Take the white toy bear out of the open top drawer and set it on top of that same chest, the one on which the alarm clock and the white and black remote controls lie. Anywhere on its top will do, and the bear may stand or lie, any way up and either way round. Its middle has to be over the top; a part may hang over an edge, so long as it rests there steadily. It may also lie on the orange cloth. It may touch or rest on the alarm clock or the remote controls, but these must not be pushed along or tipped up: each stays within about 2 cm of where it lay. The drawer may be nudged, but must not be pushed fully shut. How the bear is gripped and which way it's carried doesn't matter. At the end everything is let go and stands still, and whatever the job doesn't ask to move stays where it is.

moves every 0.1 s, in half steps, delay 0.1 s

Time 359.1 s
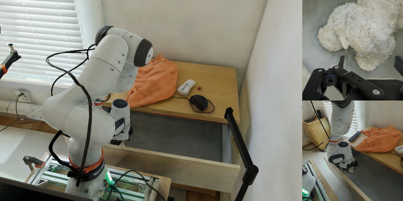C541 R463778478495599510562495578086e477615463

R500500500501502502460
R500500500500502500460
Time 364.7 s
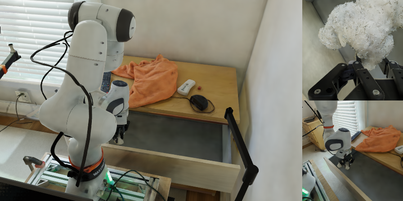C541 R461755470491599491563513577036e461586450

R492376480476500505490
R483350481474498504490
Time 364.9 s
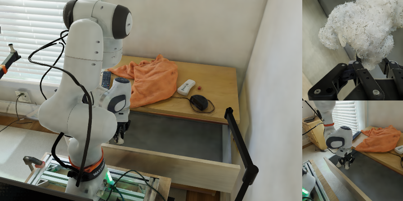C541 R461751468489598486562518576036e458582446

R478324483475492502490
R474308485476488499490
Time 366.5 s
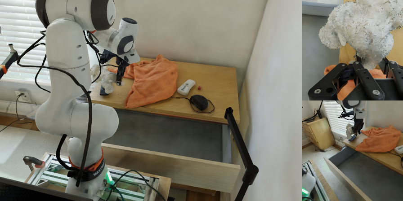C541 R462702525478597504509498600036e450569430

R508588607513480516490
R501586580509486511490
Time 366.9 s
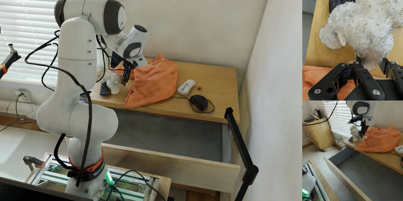C541 R464715538470595507500492600036e455580445

R491528525505498502490
R491510519
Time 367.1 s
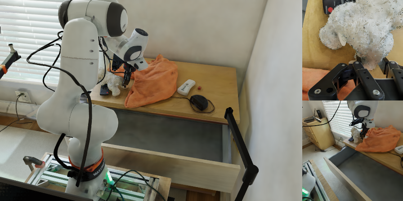C541 R464719540469595508500492600036e456583448

R492500516
R493498514
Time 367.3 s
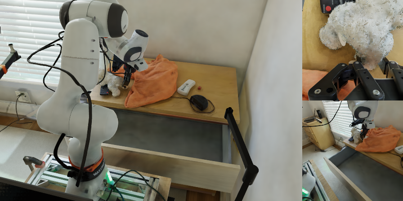C541 R464720541469595508499491600036e456584449

R494500511
R495500509
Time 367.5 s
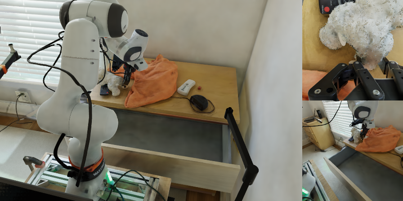C541 R464720542469595509499491600036e456584449

R496502506
hold
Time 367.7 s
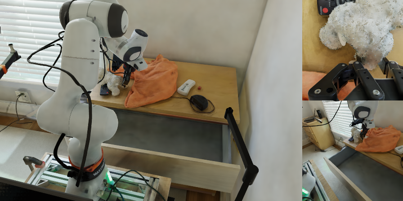C541 R464719542469595509499490600036e456584449

hold
hold
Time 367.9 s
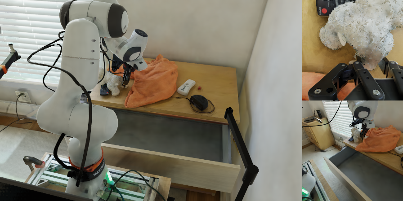C541 R463720543469594509499490599036e456584449

hold
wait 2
R499500498500500500540
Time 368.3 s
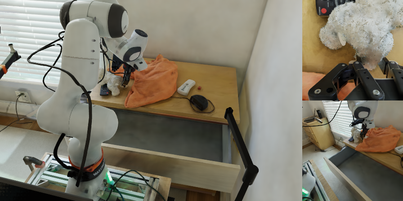C541 R463720543469594509499490599036e456584449

R499500498500500500540
R499500498500500500540
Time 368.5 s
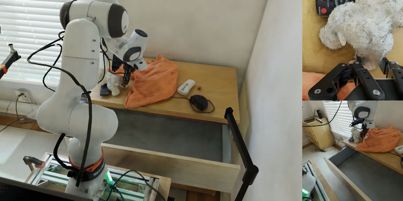C541 R463720543469594509499490599040e456584449

R501500497500500500540
R501500497500500500534
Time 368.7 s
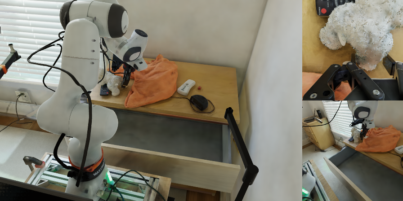C541 R463720543469594509499490599058e456584449

R501500497500500500525
R499500498500500500515
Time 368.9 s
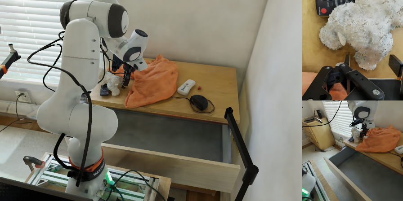C541 R463720543469594510499490599076e456584449

R499500498500500500506
hold
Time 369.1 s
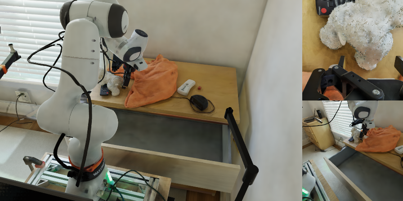C541 R463720543469594510499490599087e456584449

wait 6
R503490497
R507478497
R515454494
R520432492
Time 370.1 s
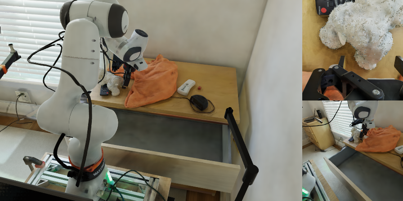C541 R464719543469594510499489599087e456584449

R529402486
R534382477
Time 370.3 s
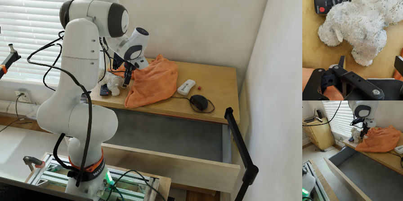C541 R465716544469594512500488599087e456582447

R535376470494498500500
R535380468493498499500
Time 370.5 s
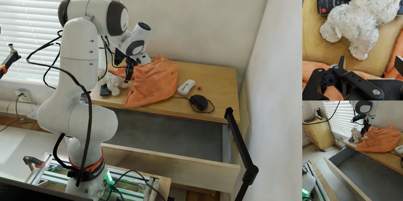C541 R468708544468594512499487599087e456579444

R528400469493500499500
R523420471491502499500
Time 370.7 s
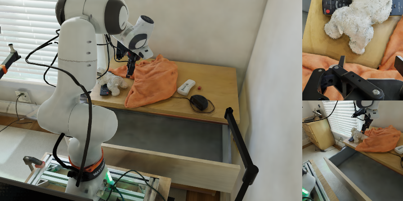C541 R470699543468594513498486599087e456576440

R513450475491502499500
R508474477490502498500
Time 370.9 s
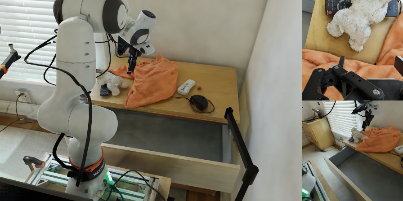C541 R472694542468594513498486599087e456574437

R505488481490502498500
R503494481490502498500
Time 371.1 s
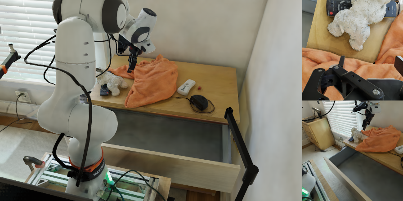C541 R472692542468594513498486599087e456574436

R503494481490504498500
R503494481490504498500
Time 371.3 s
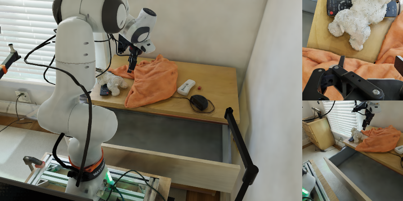C541 R472692542468594512498486599087e456573436

R503492486493502499500
R501492491
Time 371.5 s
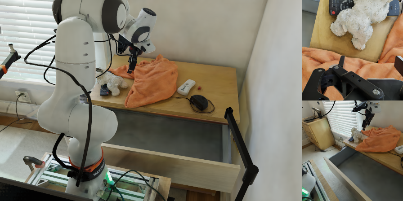C541 R473692541468594510498488599087e456573436

R498492496
R497496499
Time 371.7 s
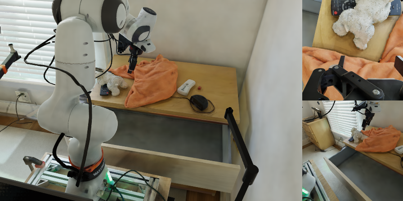C541 R473692540468594509499490599087e456573436

hold
hold
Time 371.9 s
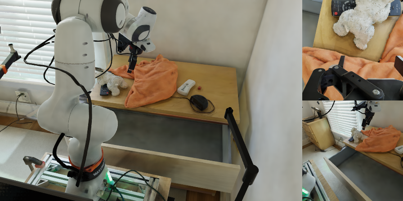C541 R473691540468594509499490599087e456573435

hold
hold
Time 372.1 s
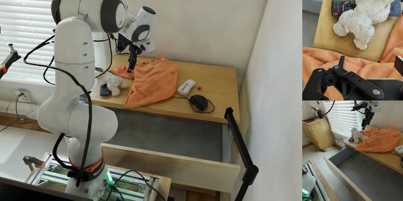C541 R472691540468594509499490599087e456573435

hold
hold
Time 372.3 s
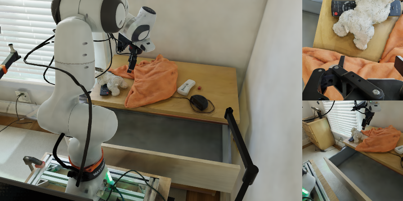C541 R473691540468594509499490599087e456573435

hold
hold
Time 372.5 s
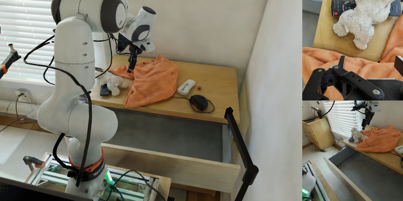C541 R473691540468594509499490599087e456573435

hold
hold
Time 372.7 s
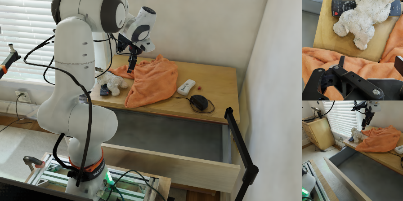C541 R473691540468594509499490599087e456573435

hold
hold
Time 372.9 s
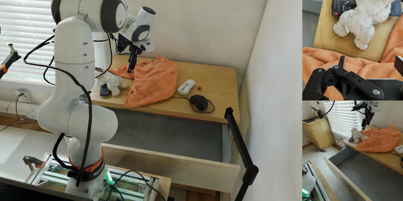C541 R472691540468594509499490599087e456573435

hold
hold
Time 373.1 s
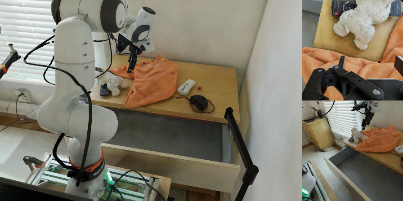C541 R472691540468594509499490599087e456573435

done
